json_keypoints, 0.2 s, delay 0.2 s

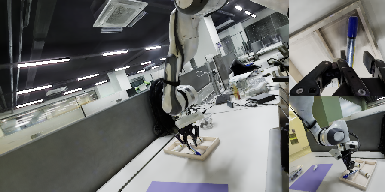R 558 -134 49, 0 0 -100, 62 79 0, 32. Camera 128 487 425, 70 -71 -5, -67 -64 -39
{"arm": {"points": [558.0, -134.4, 168.6, 542.5, -154.8, 48.5, 574.4, -114.0, 48.7]}}

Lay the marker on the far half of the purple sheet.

{"arm": {"points": [560.9, -136.2, 141.2, 545.0, -157.1, 21.3, 576.5, -115.5, 21.2]}}
